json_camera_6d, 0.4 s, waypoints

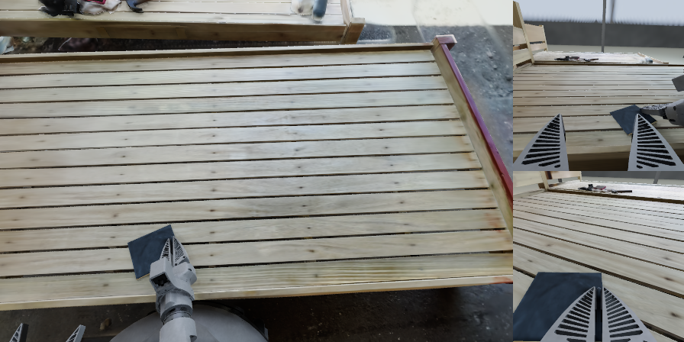R -258 220 738, -33 -44 84, 91 -40 15, 8. L -457 354 535, 2 -74 67, 100 1 -2, 119. Camera 790, 1 -36 -93
{"right": {"position": [-0.258, 0.220, 0.738], "rotation": [-0.264, -0.807, -0.529, 0.905, -0.396, 0.152], "gripper": 0.008}, "left": {"position": [-0.457, 0.354, 0.535], "rotation": [-0.010, -0.670, -0.742, 1.000, 0.011, -0.023], "gripper": 0.119}}

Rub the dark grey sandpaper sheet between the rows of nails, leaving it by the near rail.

{"right": {"position": [-0.320, 0.232, 0.732], "rotation": [-0.264, -0.806, -0.529, 0.905, -0.396, 0.153], "gripper": 0.000}, "left": {"position": [-0.457, 0.354, 0.535], "rotation": [-0.010, -0.670, -0.742, 1.000, 0.011, -0.023], "gripper": 0.119}}
